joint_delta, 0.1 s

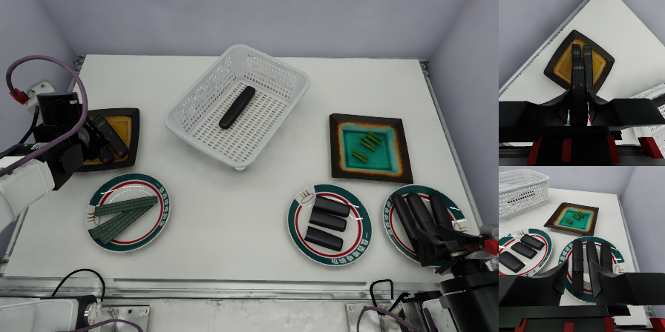R joints -84 69 17 -51 -81 -105, 171 -387 90, 97 15 -17, 15 -99 0, 43. L joints 1 82 48 -8 -24 -30, 375 363 131, 67 42 -62, 61 -78 13, 35. Camera 1 5 707, 47 -1 -88, -2 -100 1

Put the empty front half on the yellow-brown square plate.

R500500500500500500499 L482605434823385598465
